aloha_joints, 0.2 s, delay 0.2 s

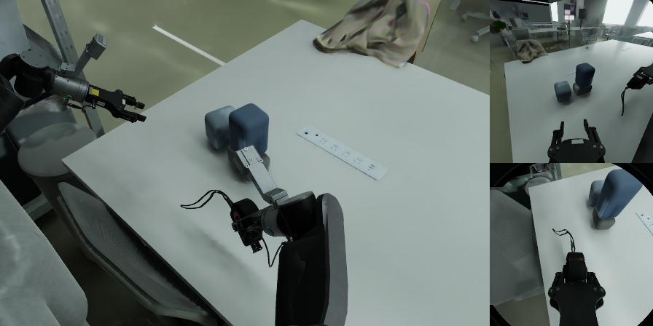R joints 46 51 -49 -102 26 48 55, 430 -85 151, 14 60 -79, 96 -28 -5, 42. L joints 8 42 -25 -109 -17 47 -56, 453 339 195, 68 -46 -56, -54 -84 3, 51. Camera 81 -425 853, 48 48 -73, 70 -71 0
[0.146, 0.730, -0.434, -1.905, -0.296, 0.820, -0.985, 0.72, 0.794, 0.889, -0.850, -1.775, 0.460, 0.842, 0.963, 0.60]

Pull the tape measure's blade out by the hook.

[0.088, 0.749, -0.371, -1.959, -0.328, 0.858, -1.019, 0.71, 0.715, 0.899, -0.705, -1.807, 0.602, 0.735, 0.937, 0.00]
